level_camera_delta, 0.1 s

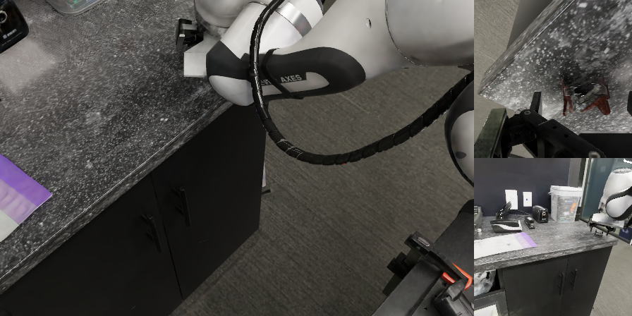R -31 757 705, -6 92 40, -100 -5 -3, 88. Camera 777, 0 85 53, 100 0 0

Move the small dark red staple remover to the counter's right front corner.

R503447491500500499501
